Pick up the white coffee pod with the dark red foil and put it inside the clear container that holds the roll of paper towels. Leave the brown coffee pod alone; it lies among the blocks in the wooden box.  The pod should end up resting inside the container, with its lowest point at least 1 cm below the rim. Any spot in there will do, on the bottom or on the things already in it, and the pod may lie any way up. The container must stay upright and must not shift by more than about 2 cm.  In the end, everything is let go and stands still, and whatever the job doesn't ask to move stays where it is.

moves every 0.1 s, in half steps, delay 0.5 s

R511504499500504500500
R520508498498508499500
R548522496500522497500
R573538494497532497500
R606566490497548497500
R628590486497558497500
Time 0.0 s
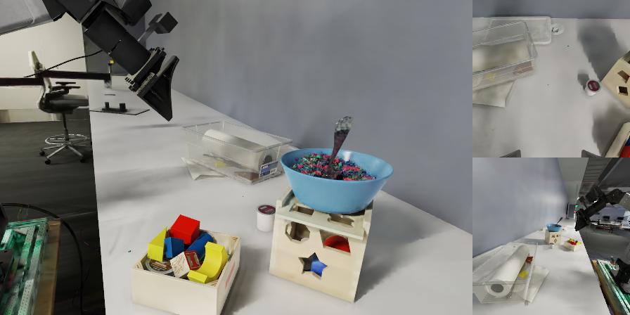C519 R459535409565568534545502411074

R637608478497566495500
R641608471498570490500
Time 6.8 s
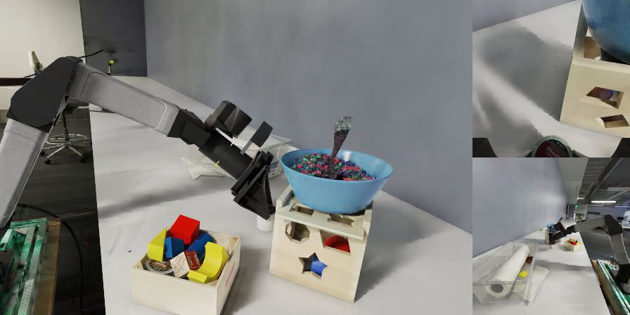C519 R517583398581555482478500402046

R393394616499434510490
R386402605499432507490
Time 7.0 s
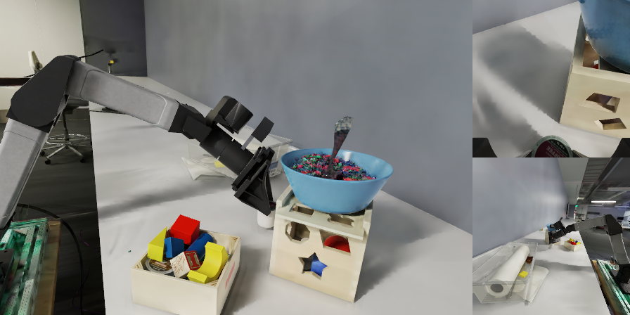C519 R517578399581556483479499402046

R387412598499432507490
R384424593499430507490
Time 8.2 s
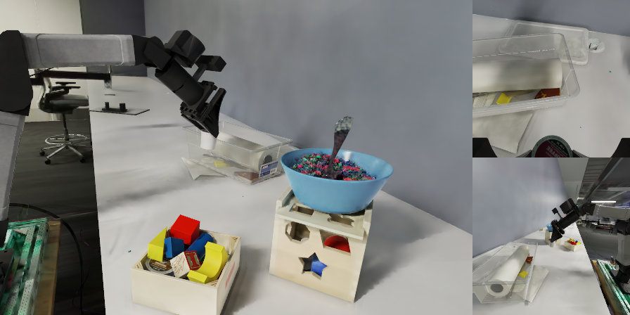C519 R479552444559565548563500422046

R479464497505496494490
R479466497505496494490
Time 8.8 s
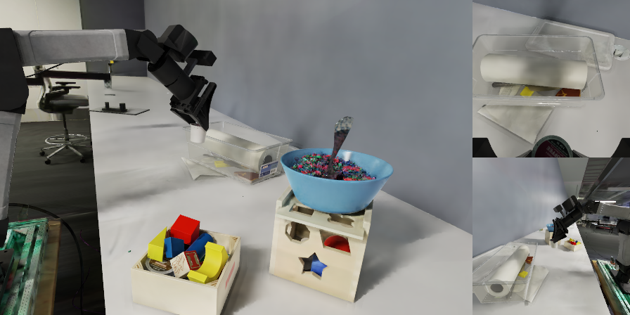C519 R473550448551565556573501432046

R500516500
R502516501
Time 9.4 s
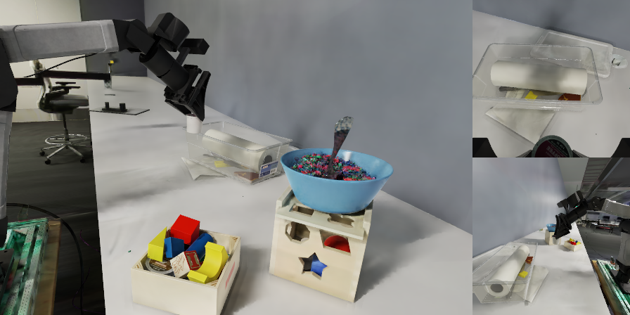C519 R470543448553561559575500433046

R503510503
R503510503
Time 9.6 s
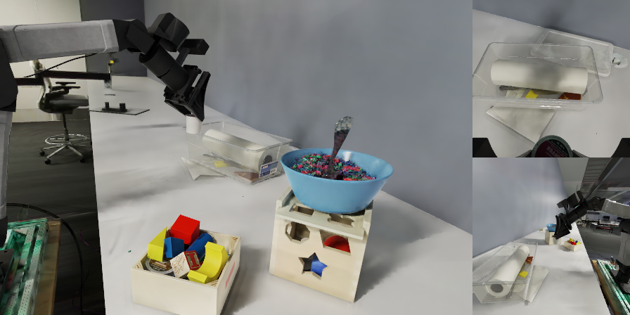C519 R470544448552562559575500433046

R503508503
hold
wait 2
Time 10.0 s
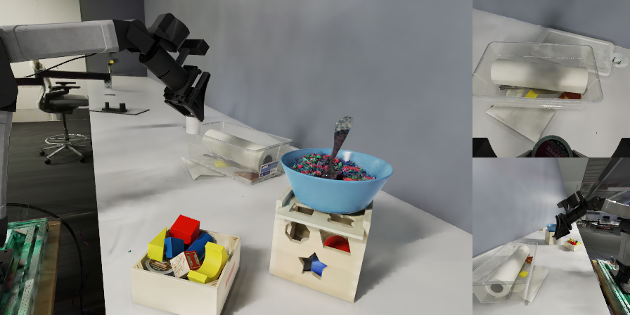C519 R470544448552562559575500433046

hold
R505496507
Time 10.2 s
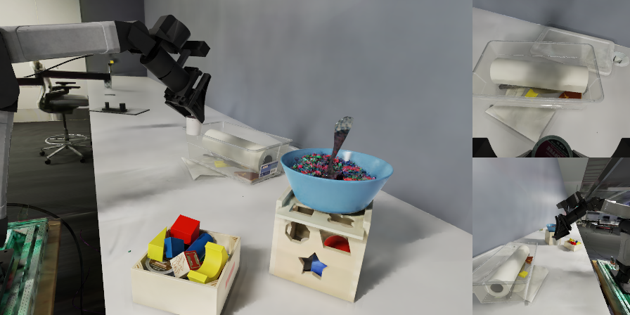C519 R470545448552563558575500433046

R510496513501502498490
R521492537504502495490
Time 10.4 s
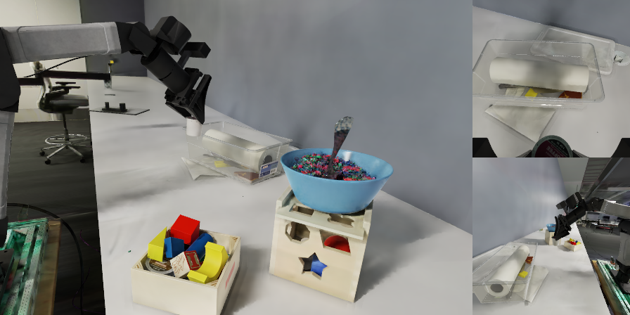C519 R470545448551563558575501433046

R531480559507504492490
R538470575512506489490
R540468582513506488490
R540470576513508488490
R542474580515510486490
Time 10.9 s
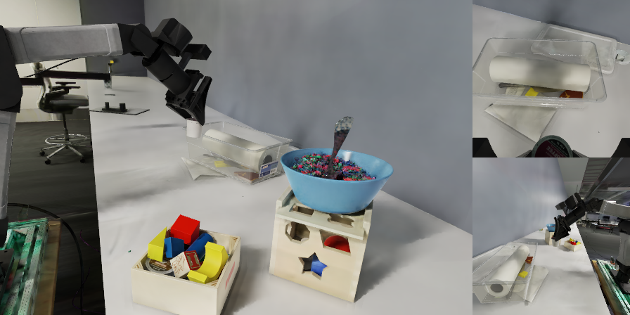C519 R471548450550564558575501434046

R539480581515510486490
R538484585516510487490
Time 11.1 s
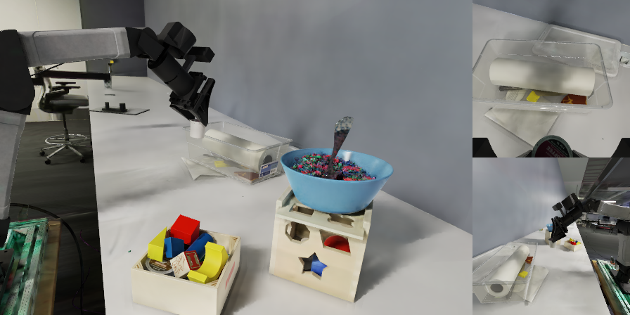C519 R473548454551563558576500434046

R530480560513510490490
R530494554512510492490
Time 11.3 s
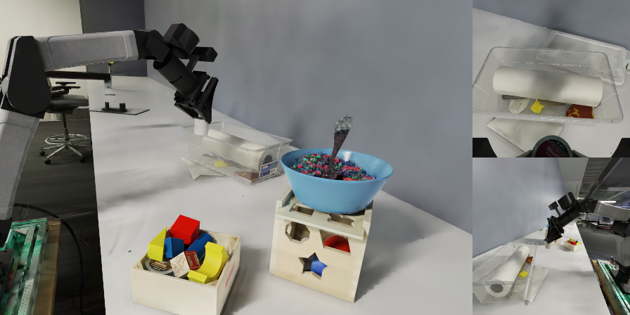C519 R475548461551562560576501435046

R528508550510510495490
R530520557508510494490
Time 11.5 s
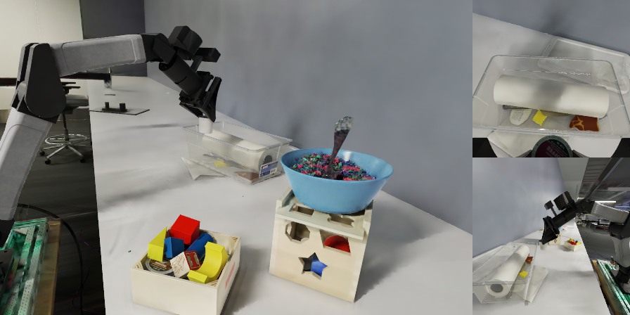C519 R477548468552560561576500435046

R527538552504508498490
R521546537502506501490
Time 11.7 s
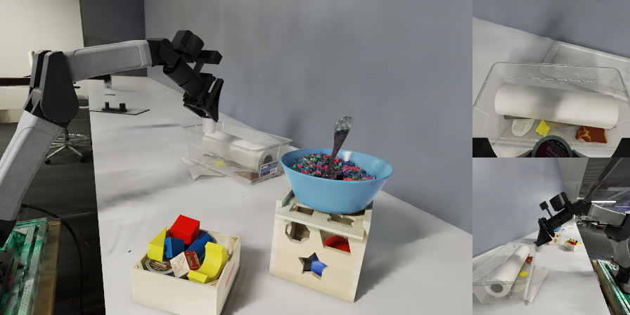C519 R478550475553558561575500434046

R517546523500506503490
R518538513499506502490
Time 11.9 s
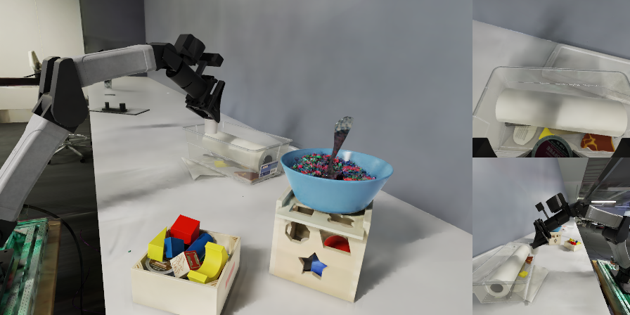C519 R480552479555557561574500433046

R518526510500506500490
R518520510
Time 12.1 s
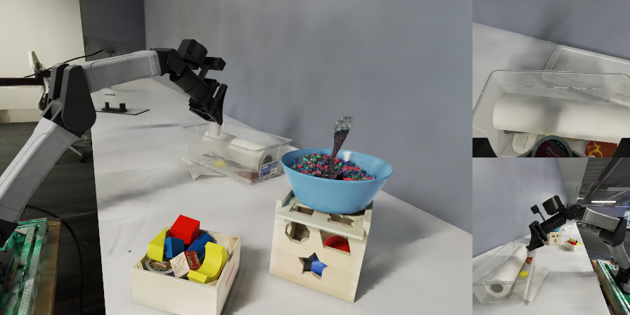C519 R482555484556557561574500432046

R515508510504506498490
R513502509504504498490
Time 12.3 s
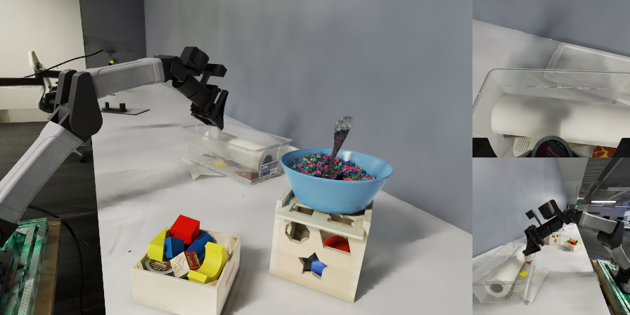C519 R482560486555558560574500433046

R513502509504504498490
R513504509
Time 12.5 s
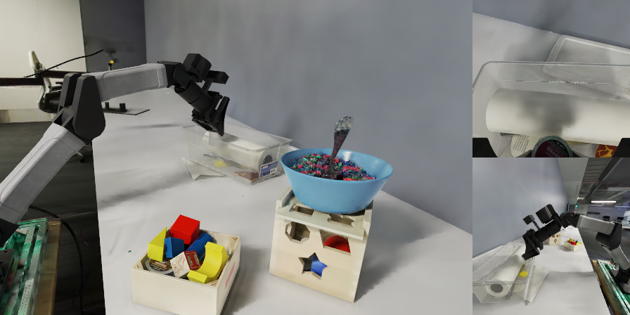C519 R482564487554561559573500432046

R512500508504504498490
R512498508504504498490
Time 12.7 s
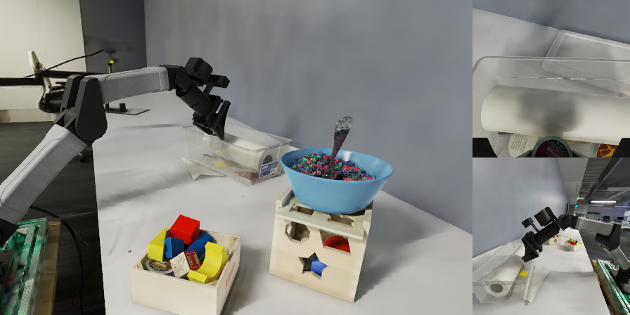C519 R483567487553562557573500432046

R512504508
R510504506
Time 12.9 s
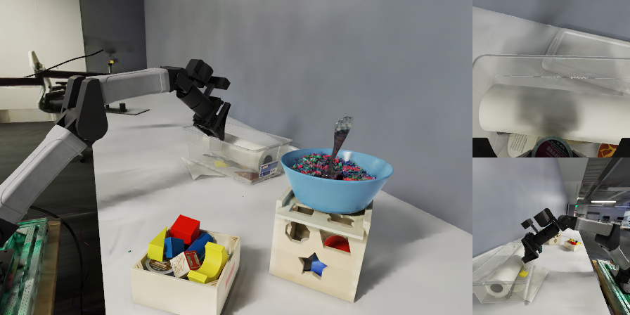C519 R483568487553563557573500432046

R510502506
R509502505
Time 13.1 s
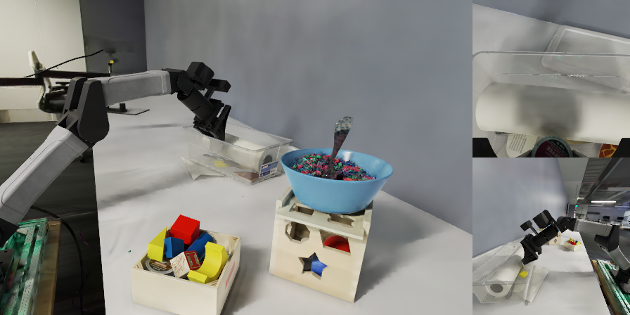C519 R483569487553563557573500432046

R510502503
R510502503
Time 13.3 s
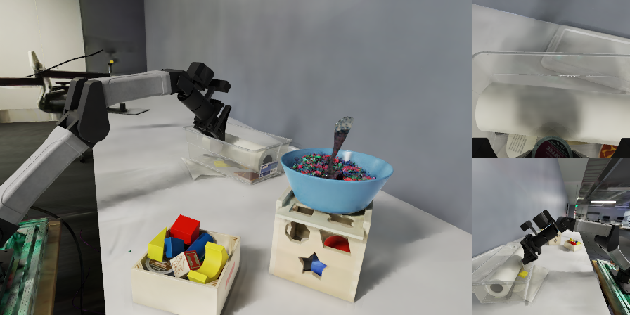C519 R483570487553563557573500432046

R510502503
R509502502
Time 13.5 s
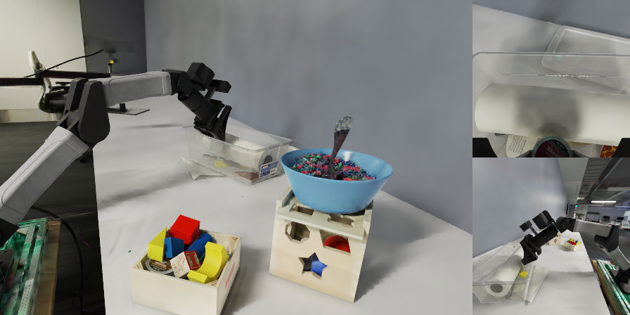C519 R483570488553563557573501432046

R507502501
R506500500
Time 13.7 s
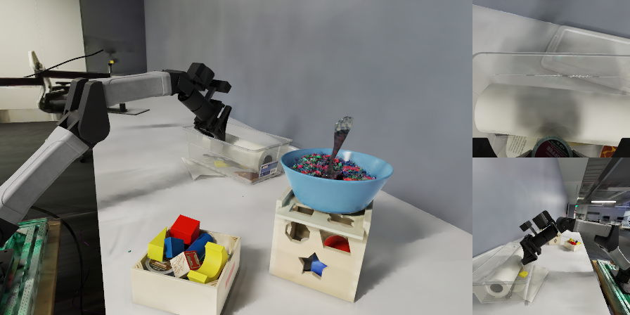C519 R484570488553563557573501432046

R503498500
R503496500
hold
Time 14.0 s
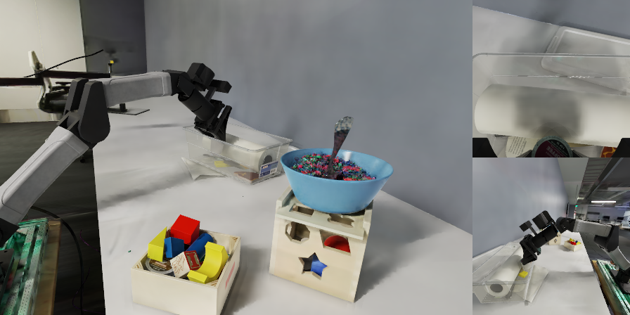C519 R484570488553563557573501431046

hold
R501496498
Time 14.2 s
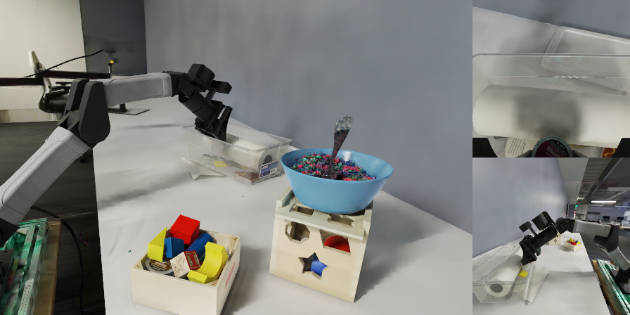C519 R484571488554562557572501431046

R501494498
R501496498498500499518
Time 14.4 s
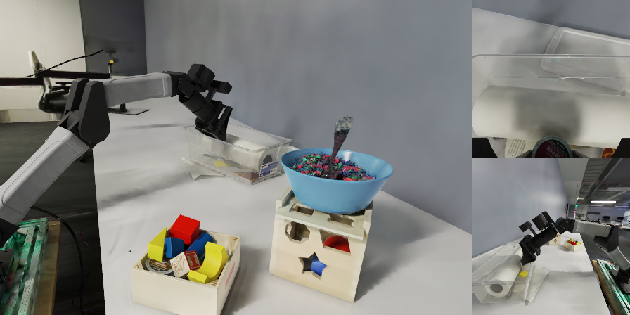C519 R484570488554562557572501431046

R500496500498500499518
R498496499498500499517
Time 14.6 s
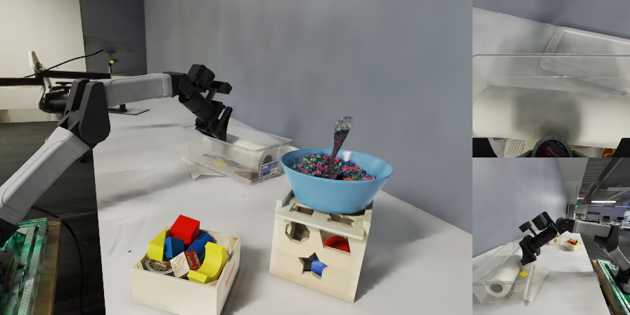C519 R484571488554562557572501431046

R497496497
R495498496
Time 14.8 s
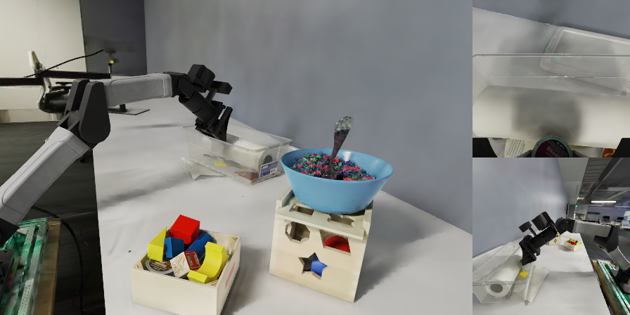C519 R484571488554562557572501431046

R495498496
R497500497
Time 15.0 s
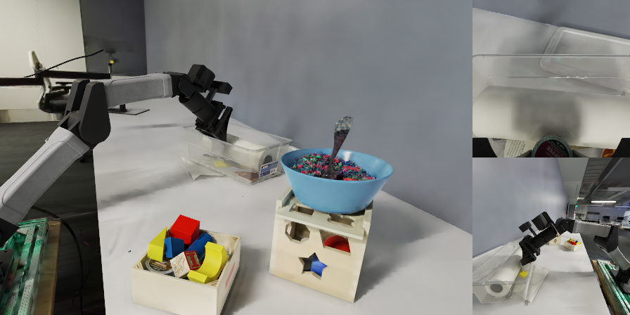C519 R485571489554562557572501430054

hold
R497490497
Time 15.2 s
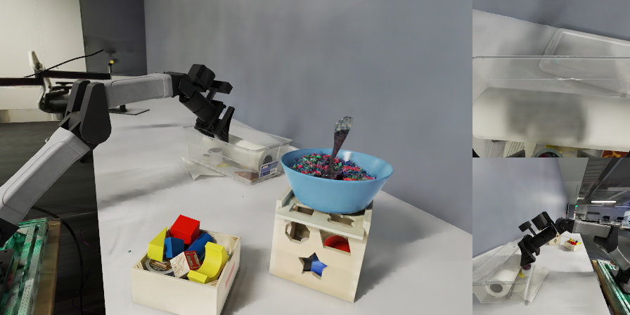C519 R485570489555561557572501430062

R496482499501498498500
R497460497507498495500
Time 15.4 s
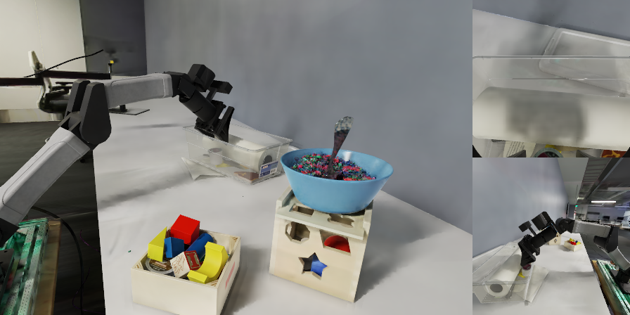C519 R485570488555562557572501430062

R495448496508500494500
R489414491512500489500
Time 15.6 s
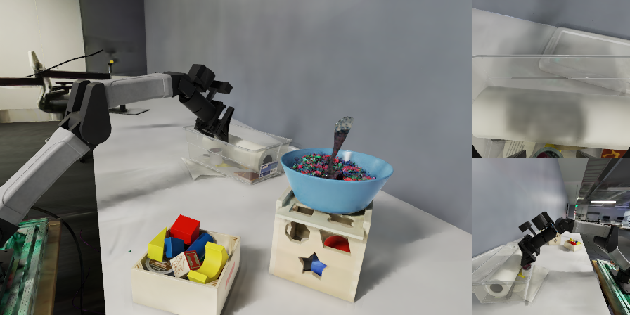C519 R485571488555562556571500430062

R485380484517498486500
R469346466520498483500
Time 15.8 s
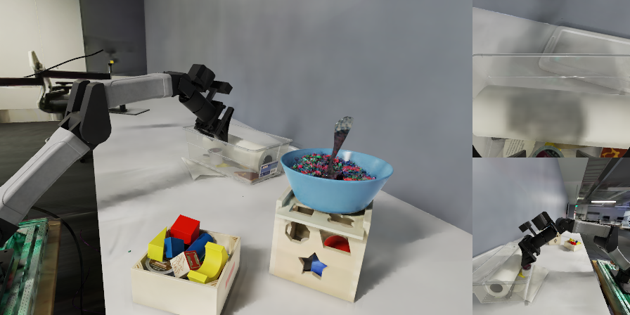C519 R485570488554562556571500430062

R455328451520498483500
R446356440516500487500
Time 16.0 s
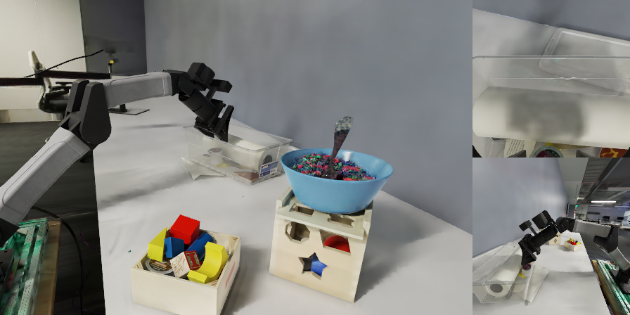C519 R485569488555562556571500430062

R446396440509498492500
R457450452
R472480471500498500500
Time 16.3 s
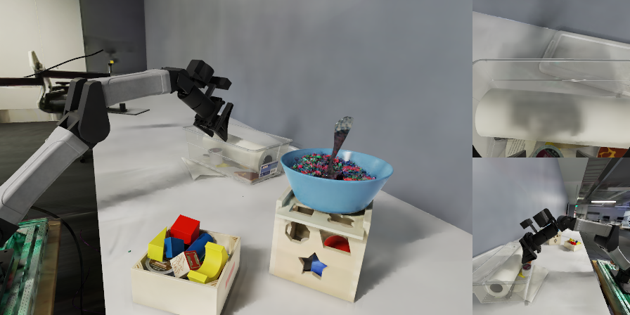C519 R484565487556560557571501430062

R486496485
R492494493
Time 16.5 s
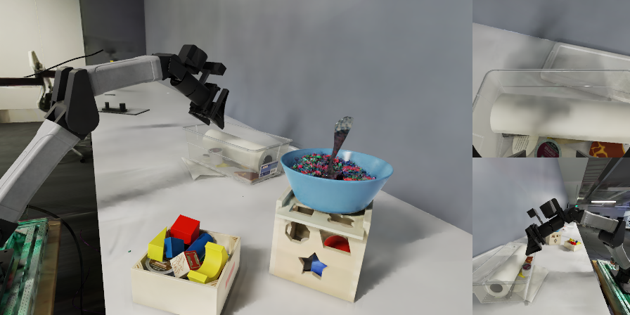C519 R481553483558556560572501430062

R494486495
R494480495
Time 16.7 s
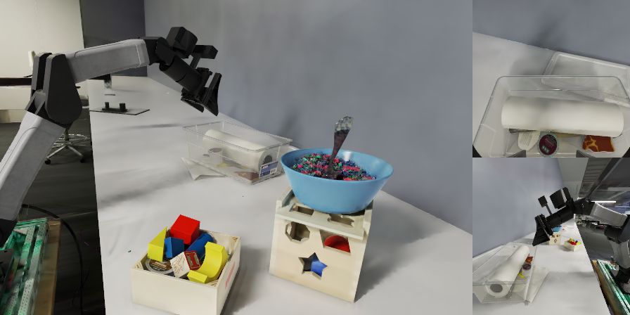C519 R475543477559553561572501430062

R494480495
R495478496
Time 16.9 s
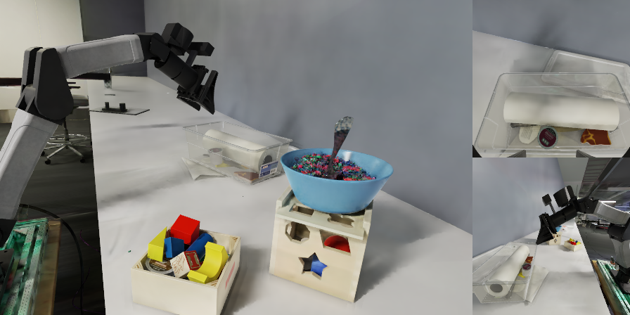C519 R474544476558555560572501430062

R497476497505500497500
R500478500505500497500
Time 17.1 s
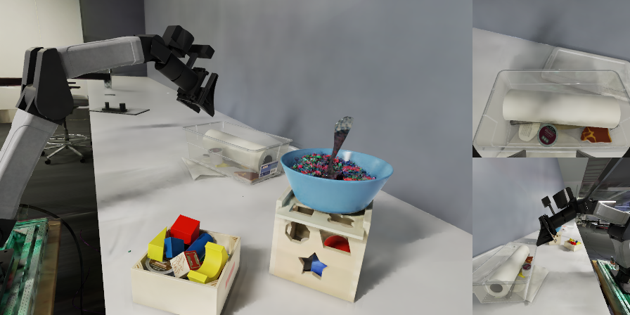C519 R474546476558556560572501430062

R502488501
R502496504
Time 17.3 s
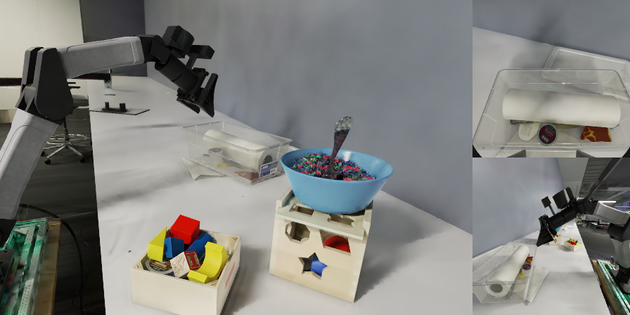C519 R474546476558556560572501430062

hold
hold
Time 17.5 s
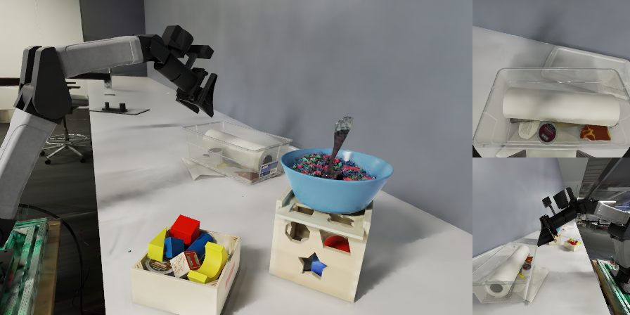C519 R474545475558555560572501430062

hold
hold
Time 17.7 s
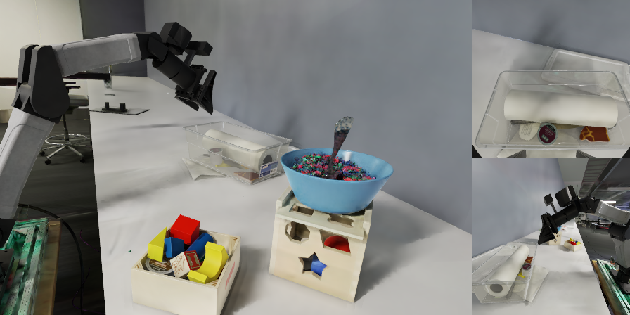C519 R473543475558554560572501430062

hold
hold
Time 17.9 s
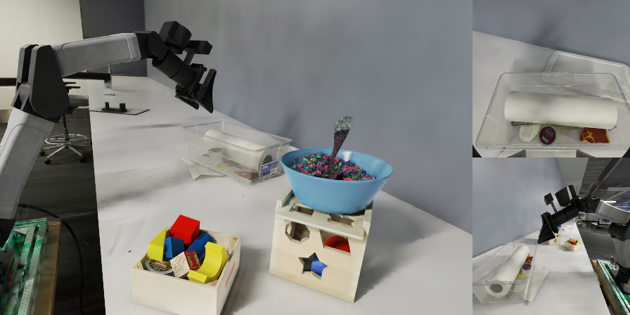C519 R474543475559554561572501430062

hold
hold
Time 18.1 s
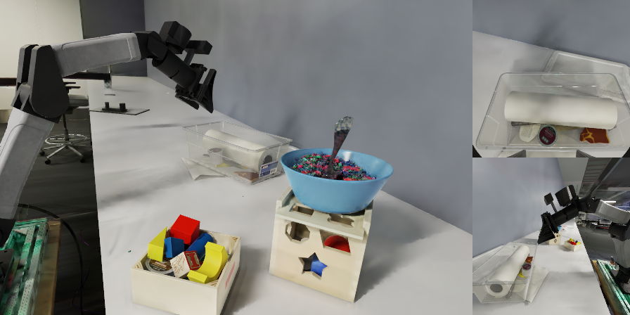C519 R474543475559554561572501430062

hold
hold
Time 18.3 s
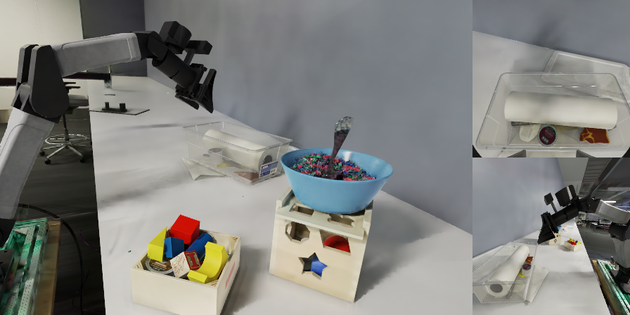C519 R474543475559554561572501430062

hold
hold
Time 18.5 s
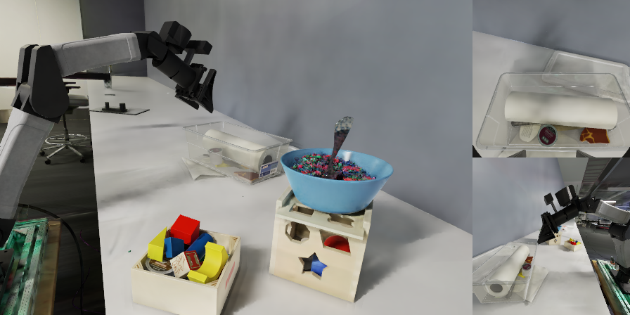C519 R474543475558554561572501430062

hold
hold
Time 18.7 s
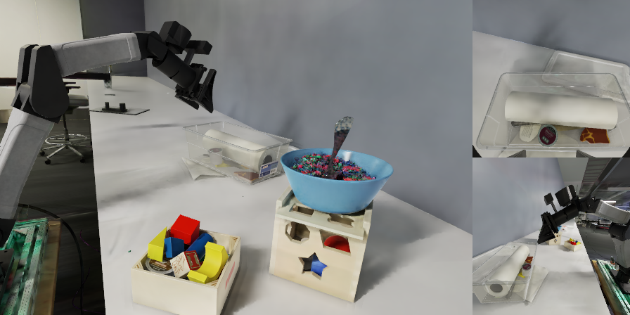C519 R473543475558554561572501430062

done
